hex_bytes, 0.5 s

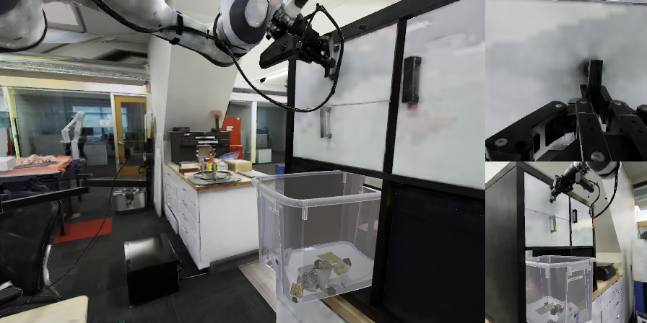R 236 -173 677, 80 43 42, -47 0 88, 14. Camera 504, 0 15 99, 100 -1 0

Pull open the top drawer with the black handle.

8988026C1800800800FFF
